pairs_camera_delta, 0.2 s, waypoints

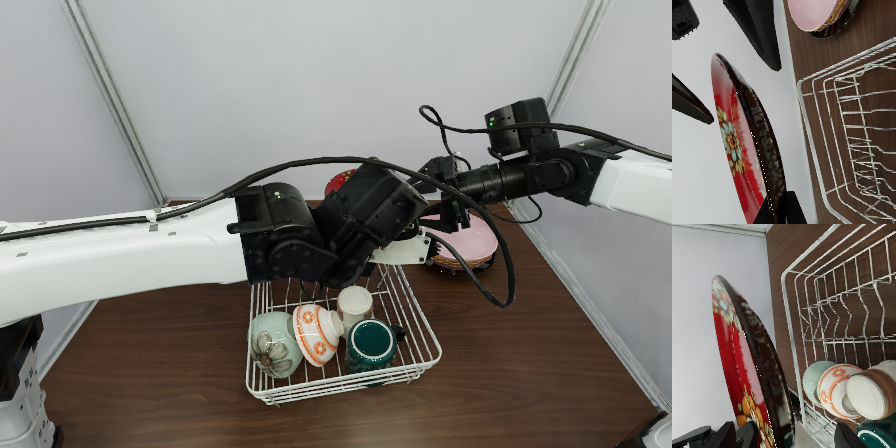R 120 -34 514, -85 20 48, 45 74 50, 57. L 43 -1 476, 23 -19 95, -17 96 23, 6. Camera 582, 0 -77 -63

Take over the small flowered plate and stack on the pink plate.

R: grip=-39 | L: rotation rx=+0.0 ry=+0.0 rz=+0.1 grip=-6
